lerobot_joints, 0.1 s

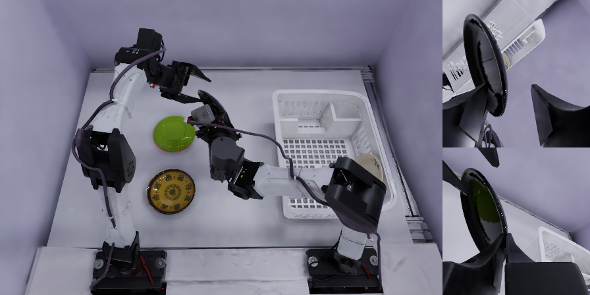R joints 63 104 66 42 59 -35, 346 37 261, 100 7 1, 5 -84 53, 5. L joints -10 117 119 -64 40 -76, 436 97 265, 24 -68 -69, 76 -32 57, 53. Camera -161 48 968, 50 -1 -87, -1 -100 0
{"right_j1.pos": 63.2, "right_j2.pos": 104.1, "right_j3.pos": 65.6, "right_j4.pos": 41.6, "right_j5.pos": 59.4, "right_j6.pos": -35.2, "right_grip.pos": 5, "left_j1.pos": -9.7, "left_j2.pos": 117.3, "left_j3.pos": 118.9, "left_j4.pos": -64.1, "left_j5.pos": 39.6, "left_j6.pos": -76.4, "left_grip.pos": 59}

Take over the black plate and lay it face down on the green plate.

{"right_j1.pos": 63.2, "right_j2.pos": 104.1, "right_j3.pos": 65.6, "right_j4.pos": 41.6, "right_j5.pos": 59.4, "right_j6.pos": -35.2, "right_grip.pos": 0, "left_j1.pos": -9.7, "left_j2.pos": 117.2, "left_j3.pos": 118.8, "left_j4.pos": -64.6, "left_j5.pos": 39.9, "left_j6.pos": -76.4, "left_grip.pos": 58}
